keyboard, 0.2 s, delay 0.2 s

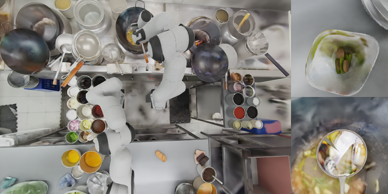R 23 831 715, -10 89 45, 98 0 21, 76. L -160 862 -655, 0 100 1, -93 0 36, 76. Camera 1053, 8 99 7, 100 -8 0

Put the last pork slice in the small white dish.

R> a1 L> z2
